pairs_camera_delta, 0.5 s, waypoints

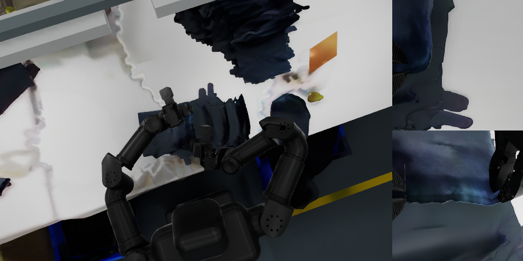R -5 54 1378, -28 -26 92, 96 -8 27, 9. L -34 -101 1409, 32 -17 93, 85 -38 -36, 9. Camera 1432, 0 -18 -98

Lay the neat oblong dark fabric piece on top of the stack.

R: position x=+7 y=+2 z=+14 rotation rx=-0.9 ry=+0.1 rz=+0.1 grip=-9 | L: position x=+7 y=+2 z=+13 rotation rx=+0.8 ry=-0.1 rz=-0.5 grip=-9
